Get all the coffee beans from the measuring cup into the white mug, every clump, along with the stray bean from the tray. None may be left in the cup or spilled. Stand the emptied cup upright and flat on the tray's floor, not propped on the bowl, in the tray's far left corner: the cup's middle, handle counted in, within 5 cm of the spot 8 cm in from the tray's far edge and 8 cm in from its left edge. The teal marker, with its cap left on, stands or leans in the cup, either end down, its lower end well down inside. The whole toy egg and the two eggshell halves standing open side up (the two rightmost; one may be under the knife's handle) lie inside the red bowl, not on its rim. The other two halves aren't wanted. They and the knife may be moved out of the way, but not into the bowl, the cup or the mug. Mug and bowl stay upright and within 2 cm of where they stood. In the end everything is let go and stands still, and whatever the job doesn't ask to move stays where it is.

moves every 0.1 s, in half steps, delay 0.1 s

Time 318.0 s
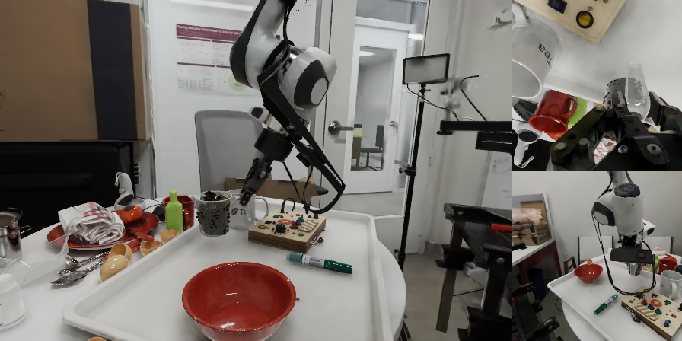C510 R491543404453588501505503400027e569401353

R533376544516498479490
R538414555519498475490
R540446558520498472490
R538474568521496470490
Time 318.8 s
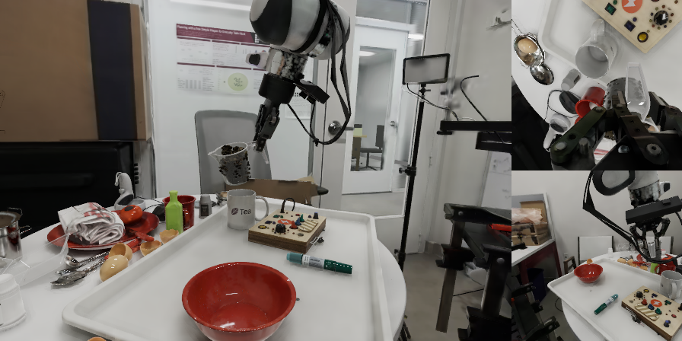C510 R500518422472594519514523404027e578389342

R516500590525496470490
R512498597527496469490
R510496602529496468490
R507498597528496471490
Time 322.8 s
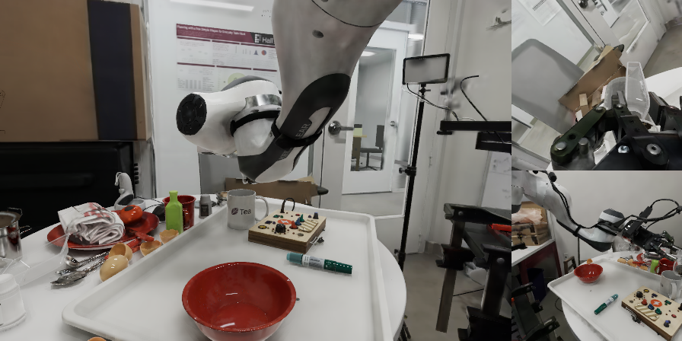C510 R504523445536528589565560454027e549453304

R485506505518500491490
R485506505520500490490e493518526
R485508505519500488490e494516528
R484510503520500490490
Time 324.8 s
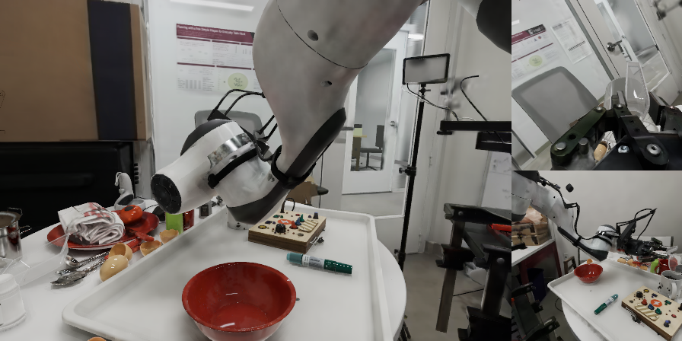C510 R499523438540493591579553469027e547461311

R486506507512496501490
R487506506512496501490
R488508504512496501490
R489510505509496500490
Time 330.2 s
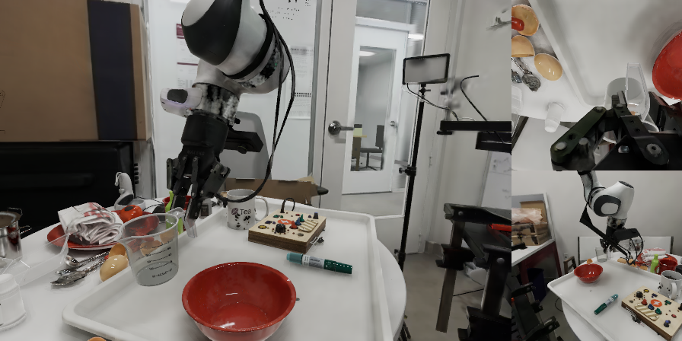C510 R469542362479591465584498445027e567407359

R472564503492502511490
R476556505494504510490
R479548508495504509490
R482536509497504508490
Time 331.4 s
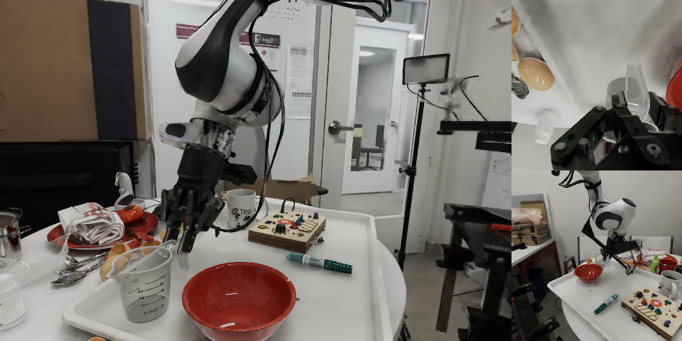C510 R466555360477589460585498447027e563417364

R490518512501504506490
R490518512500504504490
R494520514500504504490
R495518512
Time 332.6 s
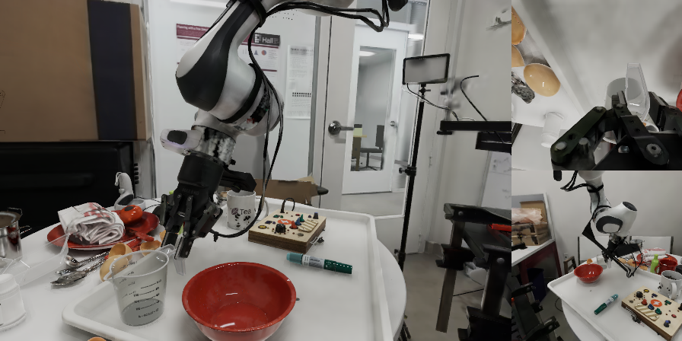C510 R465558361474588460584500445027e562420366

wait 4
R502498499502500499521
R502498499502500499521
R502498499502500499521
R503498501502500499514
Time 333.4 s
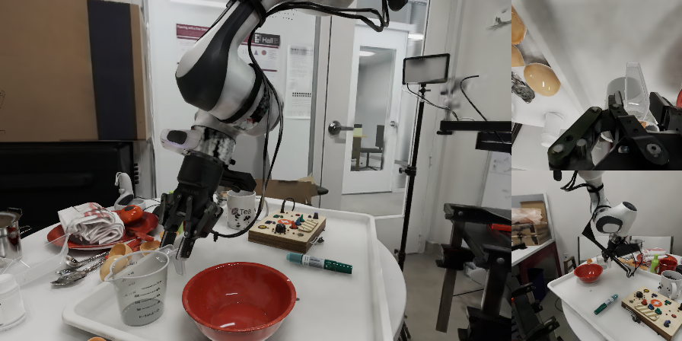C510 R465558361474588460584500445038e562420366

R503498501502500499505
R505498502
R505498502
R505498502
R504498500
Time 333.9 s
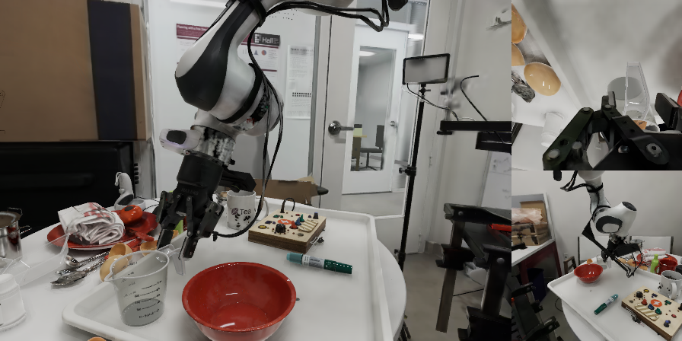C510 R465557361474588460584500445048e562420365

R504498500
R504498498
R504500498
R505464506
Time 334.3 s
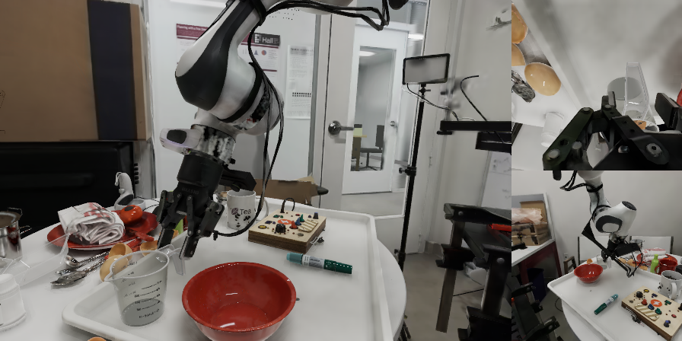C510 R465557361474588461584500446048e562420365

R509430513499502498500
R493416521500518496530
R480414523499534494530
R469440518500546491527
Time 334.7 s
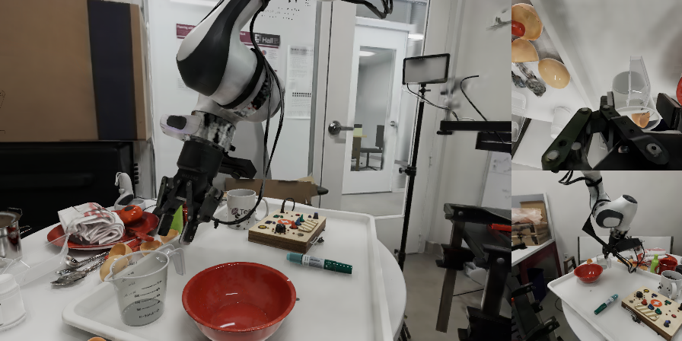C510 R463550364472589463581502442055e564415363

R461468510499550489518
R453492508501552488509
R444506509504554489500
R436510514505556491500
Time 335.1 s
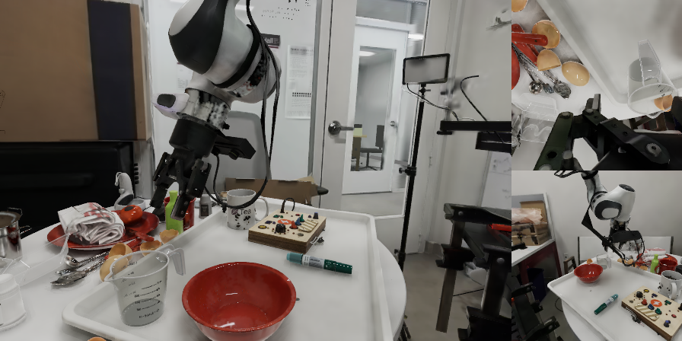C510 R459543367468591472564498423078e564411357

R428510517503556492500
R424514517504556494500
R423518520504556494500
R421524521504556494500
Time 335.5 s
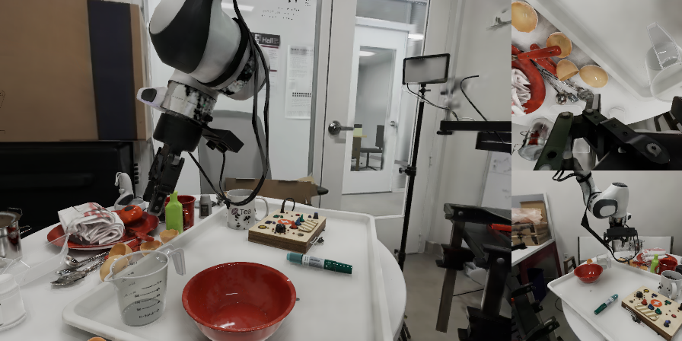C510 R451541369466593484540498408078e560412348

R421528521504554494500
R421532521505554491500
R423534520505554491500
R425550519504552489500
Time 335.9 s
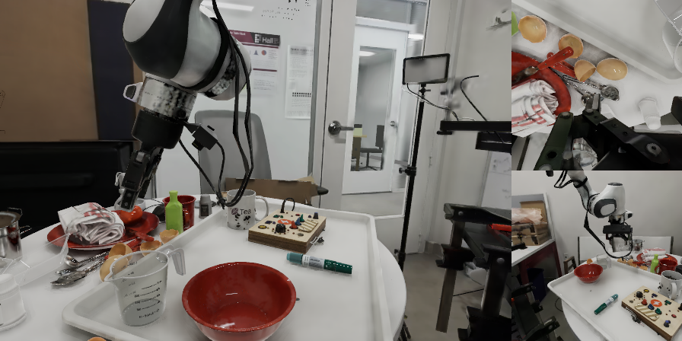C510 R444540371466594494515499401078e555416340

R428564517505548488500
R443566515504534489500
R460574513505520491500
R474576511503510492500
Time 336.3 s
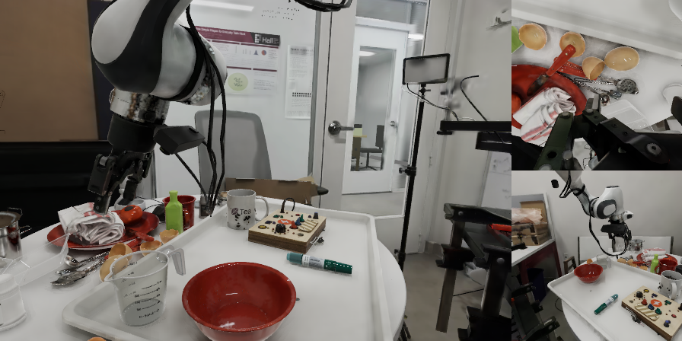C510 R434542373468595504487500401078e550426333

R485572510503504492500
R489566505501502493500
R490560503501500493500
R492554502501500493500
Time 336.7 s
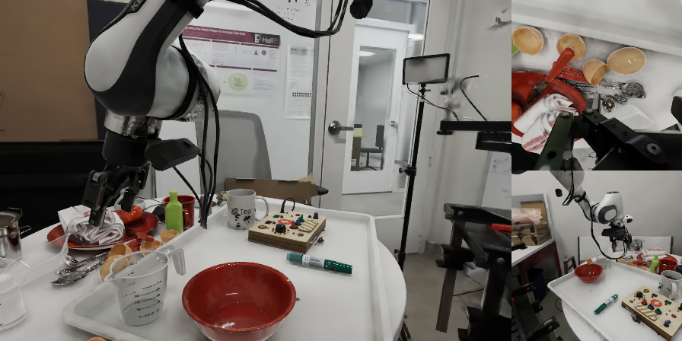C510 R433548374469595506483501401078e548432332

R492552502501500493500
R495552503501500493500
R496554502501498493500
R496548502499498494500
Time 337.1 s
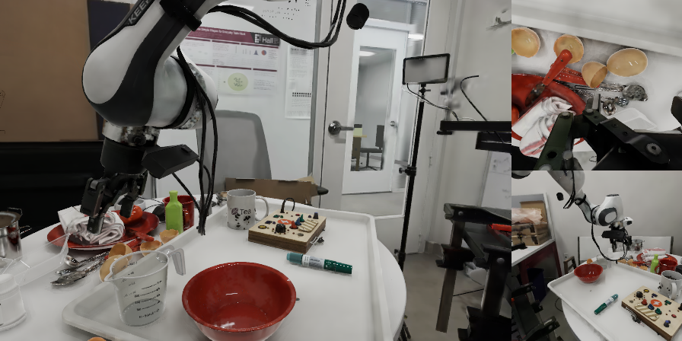C510 R432551374469595507483501402078e547435332

R496542502499498494500
R497536504
R499534503
R499534503
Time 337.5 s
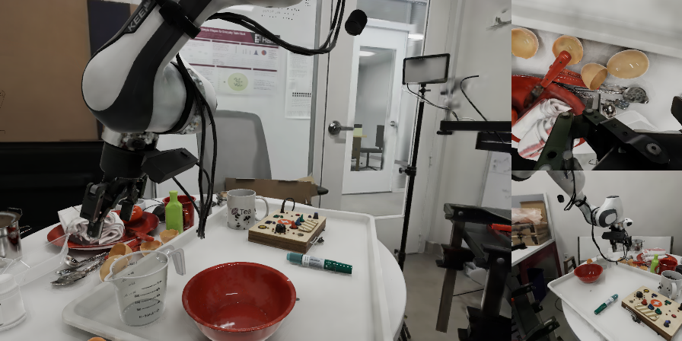C510 R432553374469595507483502401078e547437333

R500534500499498494500
R496528500
R492518497
R489506496
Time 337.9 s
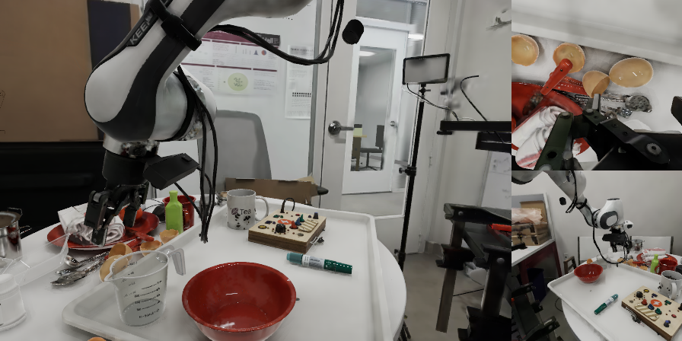C510 R433557375472596507483502401078e546439333

R491496495
R494492496
R499492498
R504496498
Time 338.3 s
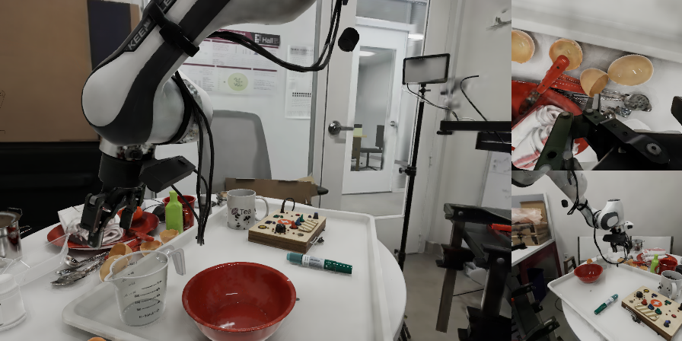C510 R431557374472596507484502401078e546442334

R506500499
R506500499
R506500499
R506498499
R506498499
R506498499
R506500499
R506498499
R504498498
R502496499
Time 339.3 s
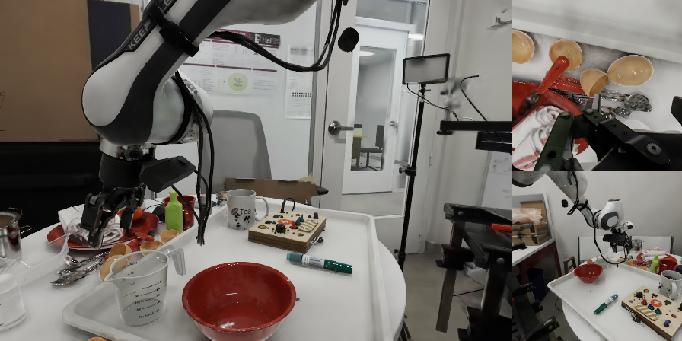C510 R431558374472596506484502401078e546441334

R501494497
R501496497
hold
hold
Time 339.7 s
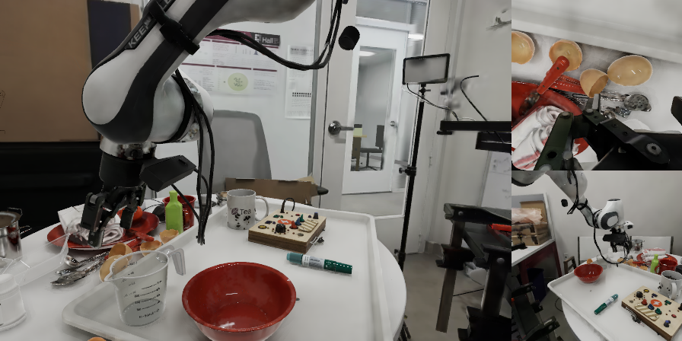C510 R431557374472596506483502401078e546441334

hold
hold
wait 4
R499504503498512501495
R499510503495524503495
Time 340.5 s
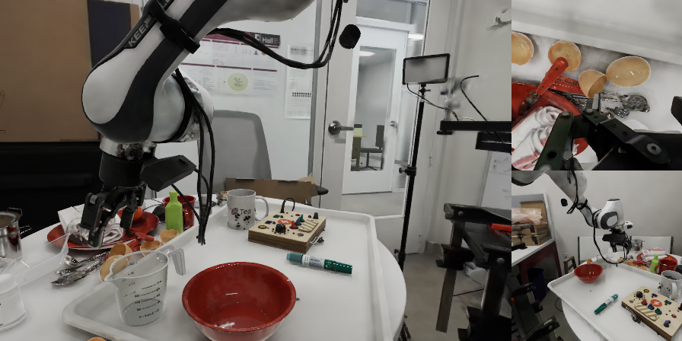C510 R432557374472596506483501401077e546441334

R499516503491538504500
R497522504488546504500
R495530504487552504500
R495538503485554505500
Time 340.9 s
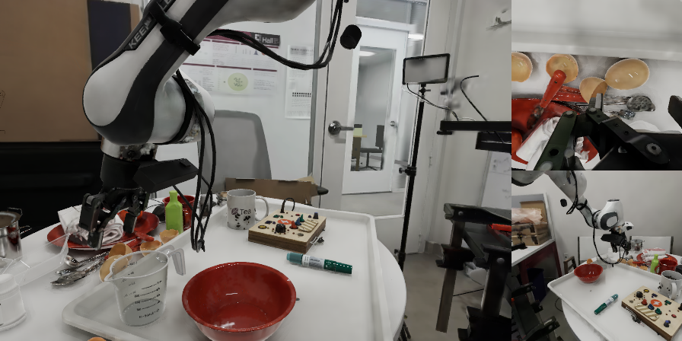C510 R432558374472596506468497405073e546441334

R492552502489544505500
R489556501492532506500
R486554503495522504500
R481548503496514506500
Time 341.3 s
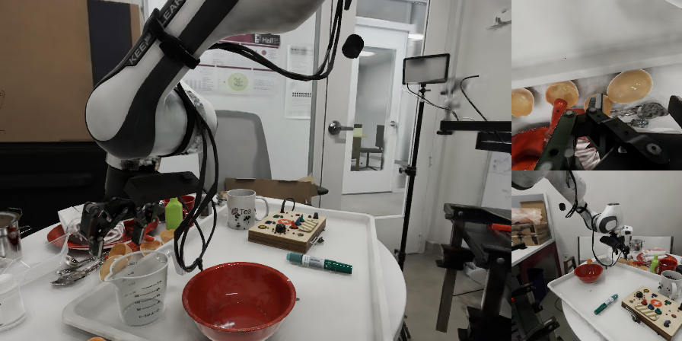C510 R435563374474596506450492414073e546444333

R478542504498510505500
R475536503499506507500
R475532503499506507500
R476532505498506505500
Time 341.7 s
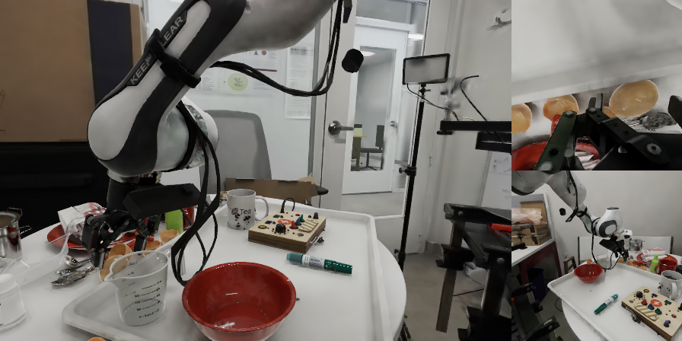C510 R435568373474596507447491416073e545447333

R478532504498504505500
R478532504498504505500
R480526505498504505500
R480522505498504505500
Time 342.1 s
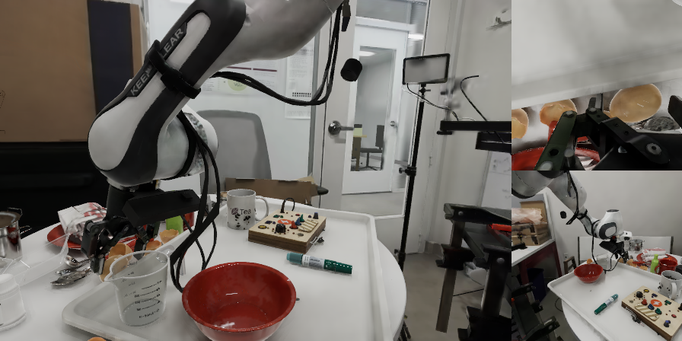C510 R435570373473596507447492416073e545450333

R482518504498504505500
R481516503497504504500
R481516503497504504500
R481514503497504504500
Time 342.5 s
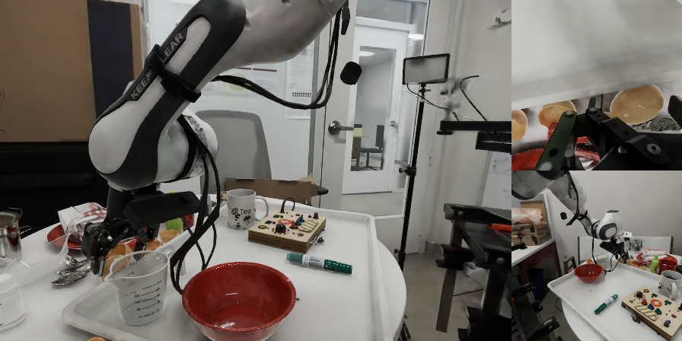C510 R434571374473596507447492416073e545451333

R483512502
R485506501
R487498497
R489492496
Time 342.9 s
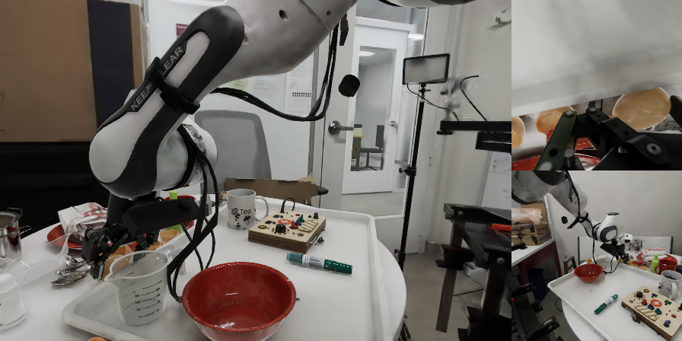C510 R433574375472596507446490417073e545454334

R494490496
R497490499
R502494499
R504498500
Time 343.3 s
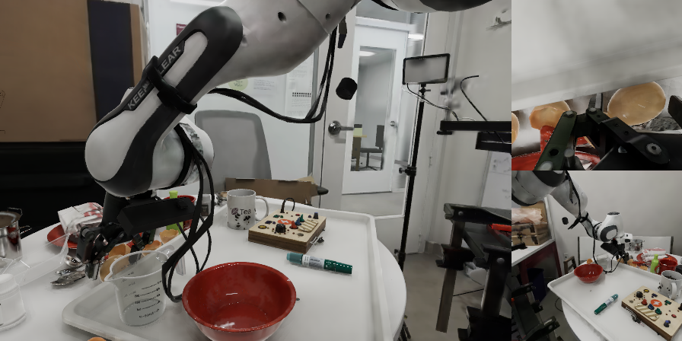C510 R432573374471596507446490417073e545456334

R504498500
R504498500
R504498500
R504498500
R504498498
R504498498
R504498498
R504498498
R504498498500500500460
R504498498500500500460
R504498498500500500460
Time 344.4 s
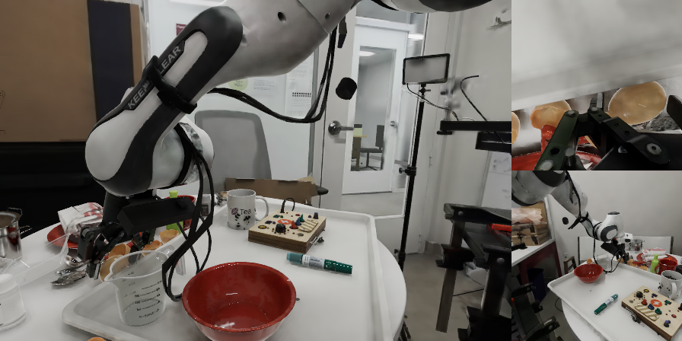C510 R432573374472596507446490417065e545456334

R504498498500500500460
R503500496500500500460
R501500497500500500460
R500500496500500500460
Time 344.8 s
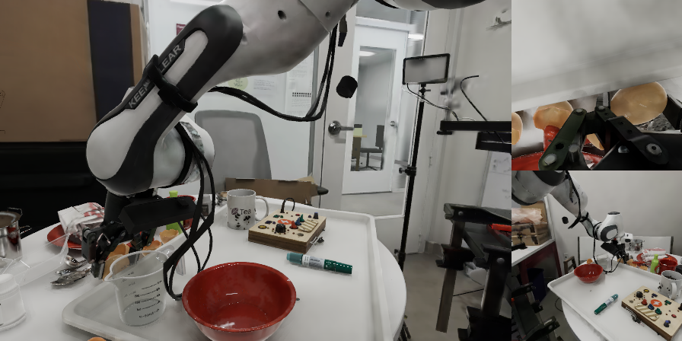C510 R432573374472596507445490417059e545455334

hold
hold
hold
hold
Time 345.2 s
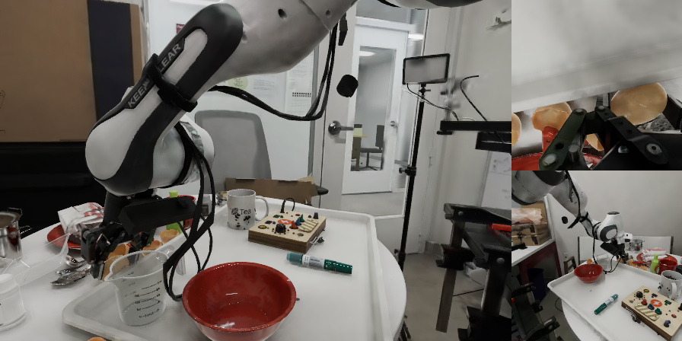C510 R432573374472596507446490417059e545454333

R495464503500498500490
R493428504
R504384498500494496490
R521356492500488491490
R563362474500484487490
